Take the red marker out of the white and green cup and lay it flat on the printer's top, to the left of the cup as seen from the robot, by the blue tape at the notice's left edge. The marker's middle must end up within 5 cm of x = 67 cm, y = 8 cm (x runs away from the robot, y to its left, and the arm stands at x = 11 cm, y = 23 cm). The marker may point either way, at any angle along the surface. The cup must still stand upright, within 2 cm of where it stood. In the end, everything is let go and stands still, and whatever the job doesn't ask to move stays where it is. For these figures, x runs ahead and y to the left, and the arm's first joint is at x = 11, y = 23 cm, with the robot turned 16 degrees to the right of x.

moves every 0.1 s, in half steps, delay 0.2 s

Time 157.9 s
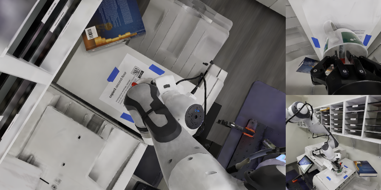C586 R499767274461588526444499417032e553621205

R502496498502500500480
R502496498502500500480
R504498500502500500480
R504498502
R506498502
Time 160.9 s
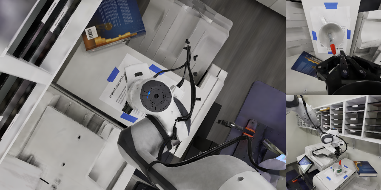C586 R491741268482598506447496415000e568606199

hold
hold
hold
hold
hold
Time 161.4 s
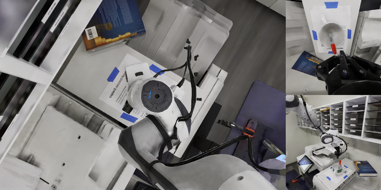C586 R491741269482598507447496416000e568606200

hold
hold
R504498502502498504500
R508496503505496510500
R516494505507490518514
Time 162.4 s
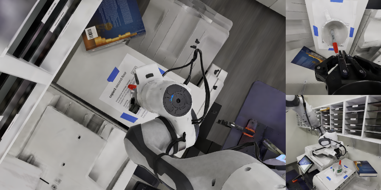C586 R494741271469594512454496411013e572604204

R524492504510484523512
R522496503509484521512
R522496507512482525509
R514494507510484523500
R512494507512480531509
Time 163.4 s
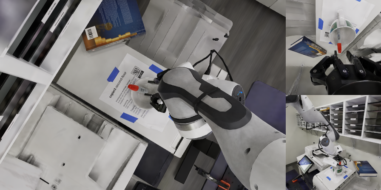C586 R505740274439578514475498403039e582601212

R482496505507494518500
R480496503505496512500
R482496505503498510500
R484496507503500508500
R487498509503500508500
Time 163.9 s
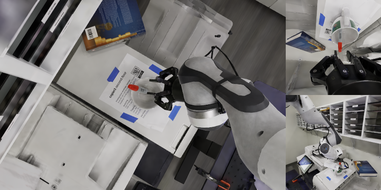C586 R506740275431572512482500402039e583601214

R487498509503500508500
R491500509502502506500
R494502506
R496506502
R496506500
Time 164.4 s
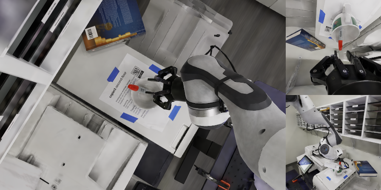C586 R504739276429569513482500402039e583601214

R498506500
R498504502
R498500504
R496498504
R496498504
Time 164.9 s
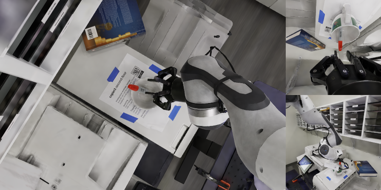C586 R504740275429569513482500402039e582601214

R498498504
hold
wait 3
R488514497
R476526494498498498500
R457544493498496498500
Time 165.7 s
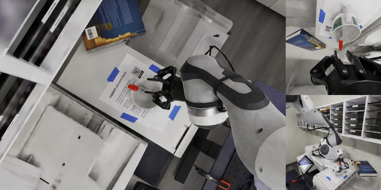C586 R504740276429569514482500402039e582601214

R441558494498494498500
R438564498498494498500
R440564500
R450556503
R456546503
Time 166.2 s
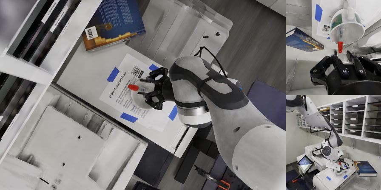C586 R497746275429569512484500401039e574606215

R466534502
R472524502e466524494
R482514499e477516491
R488506497
R494502496
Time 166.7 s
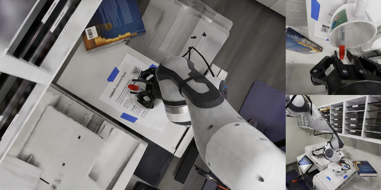C586 R490753276429570511485501401039e565612216

R496500496
hold
hold
hold
hold
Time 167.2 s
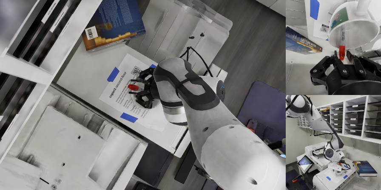C586 R490754276429570511485501401039e564613215

hold
hold
hold
hold
hold
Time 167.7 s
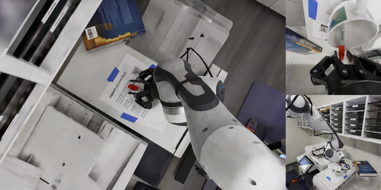C586 R489754276429570511485500401039e563613215

R502498500500500500461
R502498500500500500461
R500498500500500500464
R500500500500500500473
R500500500500500500479
R500500500500500500479
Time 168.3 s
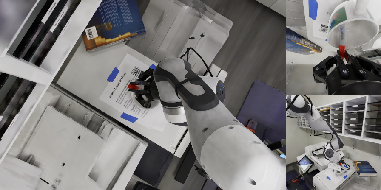C586 R489754276429570511485500401021e564613215

R500500500500500500479
R500500500
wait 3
R498484500
R496468500
R492444501499504492490
R490422501497508484490
R488396501496514472490
R486386497494516466490
R486400497498514472490
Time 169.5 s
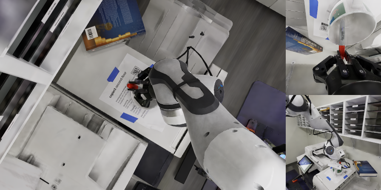C586 R489749277432573511482498402021e566611213

R490414497496514476490
R492428497499514478490
R498448496499512482490
R497446492499512484490
R499444488499512482490
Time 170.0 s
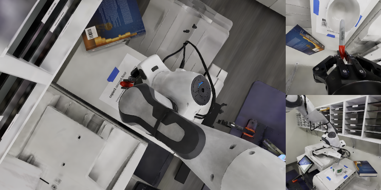C586 R485734276447584512474498403021e573605209

R503446490499510484490
R488464473497514480490
R486482467495514482490
R468504444490518471490
R464548444486522463490
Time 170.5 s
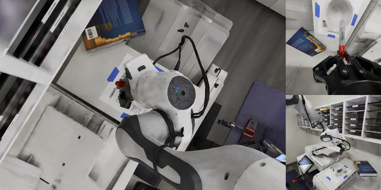C586 R482727275458590514467499405021e575603205

R461588452483526455490
R462620474483528451490
R466642494485528447490
R470652508483528447490
R471654514481528449490
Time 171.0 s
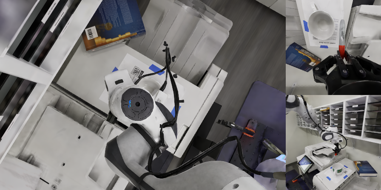C586 R478738261482598503454495412021e566609199

R473648518479520453490
R471642514477512459490e402656568
R471616512480506469490e428634571
R473592512482502477490
R477556514489500485490
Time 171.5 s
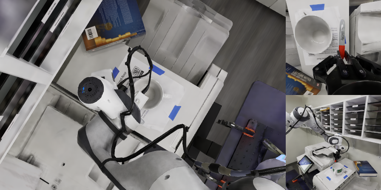C586 R477764260513599490441500419021e545631201

R479530509495500492490
R482512505
R486502501
R490498499
R492498501
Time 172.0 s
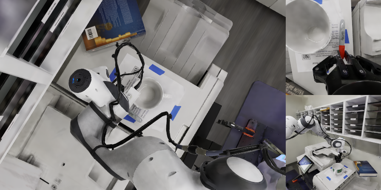C586 R476774262520597485441500420021e539644207

R494500500
R494500500
R496502502
hold
hold
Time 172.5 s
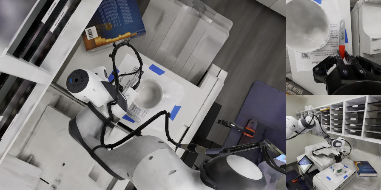C586 R475774262521597485441500419021e539644207

hold
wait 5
R502508500
R502518500
R502526498
R498530498
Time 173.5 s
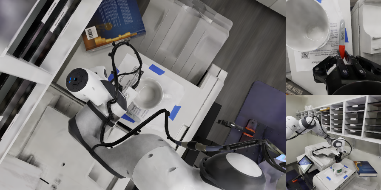C586 R474774262521597484441500420021e539645208

R496526500
R492524505
R490516505
R490510507
R490506505
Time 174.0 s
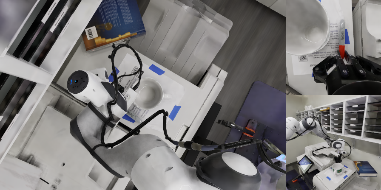C586 R476778261523596484441501419021e538647208

R490504505
R490504505
R490504505
R490504503
R492504503
R494504500
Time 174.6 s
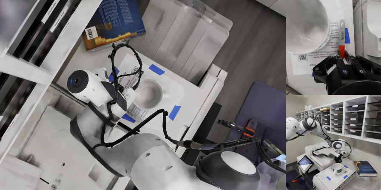C586 R475779261522596485441501419021e538648209

R498502498
hold
hold
hold
R502500500500498500519
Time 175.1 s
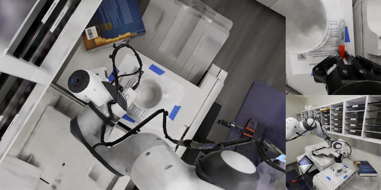C586 R474779262521597485440500420021e538648209

R502500500500498500519
R502500500500498500519
R502500500500498500511
hold
hold
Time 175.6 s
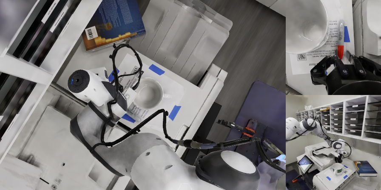C586 R474779262521597485440500420038e538648209

hold
hold
hold
hold
hold
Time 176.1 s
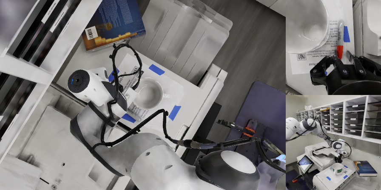C586 R474779262521597485441500419039e538647208

hold
R502484500
R502468500
R502436500502500504500
R504404498507500508500
R510372495509500513523
R519352489511500515523
R527356484511500515540
R535368480509500513537
R539400479505500508529
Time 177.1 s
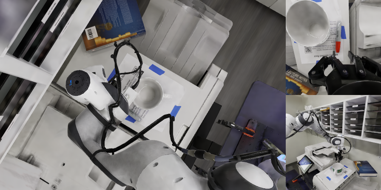C586 R471764263513599490441500419054e542637205

R537424484502500502520
R531454490502500500511
R524472496
R520484499
R516488501
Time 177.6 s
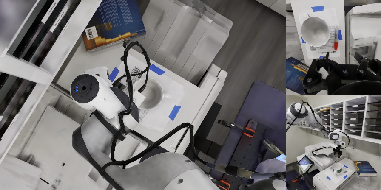C586 R474748261507599492441498419088e550623200

R512488501
R508486499
R506488500
R504492498
hold
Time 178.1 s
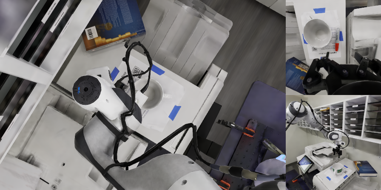C586 R476747261508599493442499419088e551622200

hold
hold
hold
R496502502
R496502502
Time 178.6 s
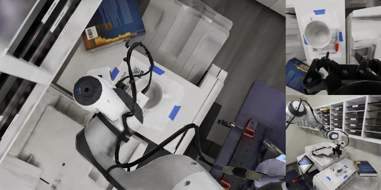C586 R477746260508599493441500419088e552621200

R496502502
R496502502
R496502502
R496502502
R498502502
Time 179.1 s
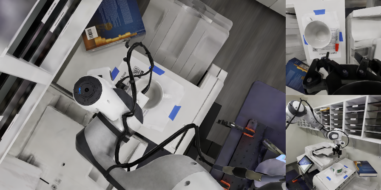C586 R477746260508599493441500419088e552621200

R498502502
R498502502
hold
hold
hold
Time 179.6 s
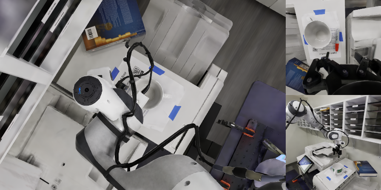C586 R477746260508599493441500419088e552621200

done
